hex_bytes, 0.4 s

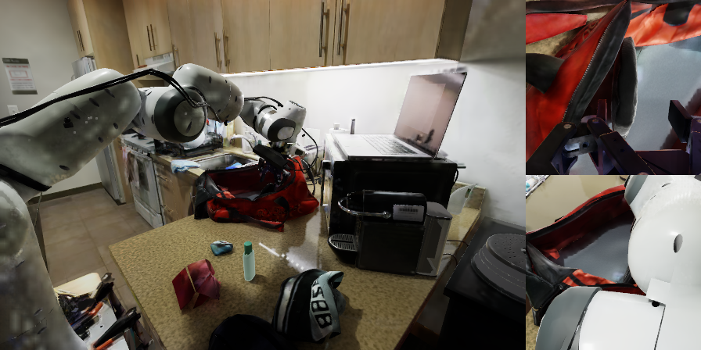R 12 386 971, -30 93 21, -75 -37 55, 62. Camera 530, -1 33 94, 100 2 0

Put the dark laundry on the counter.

80686B8A98BB80C80C4BB
